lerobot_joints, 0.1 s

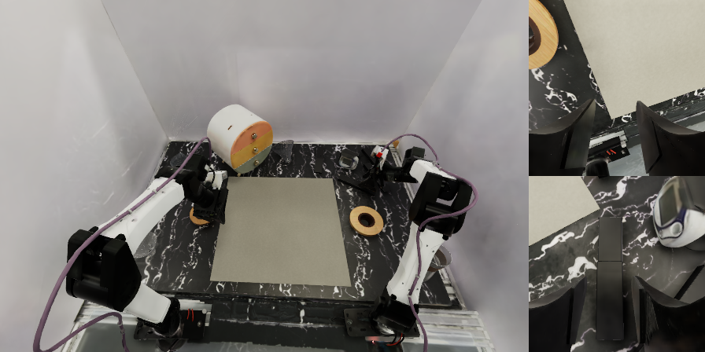R joints -23 135 103 -41 -60 -70, 499 -382 54, 48 74 -48, 84 -55 -1, 50. L joints -15 91 73 -56 13 -3, 289 183 134, 21 -29 -94, -27 -94 23, 44. Camera -81 8 817, 62 2 -78, -1 -100 -3
{"right_j1.pos": -23.4, "right_j2.pos": 135.2, "right_j3.pos": 102.7, "right_j4.pos": -40.7, "right_j5.pos": -60.4, "right_j6.pos": -69.7, "right_grip.pos": 57, "left_j1.pos": -15.4, "left_j2.pos": 91.4, "left_j3.pos": 73.1, "left_j4.pos": -55.5, "left_j5.pos": 13.1, "left_j6.pos": -3.2, "left_grip.pos": 50}

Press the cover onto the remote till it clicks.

{"right_j1.pos": -25.4, "right_j2.pos": 132.8, "right_j3.pos": 108.5, "right_j4.pos": -53.2, "right_j5.pos": -61.3, "right_j6.pos": -74.9, "right_grip.pos": 57, "left_j1.pos": -15.4, "left_j2.pos": 91.4, "left_j3.pos": 73.1, "left_j4.pos": -55.5, "left_j5.pos": 13.1, "left_j6.pos": -3.2, "left_grip.pos": 50}
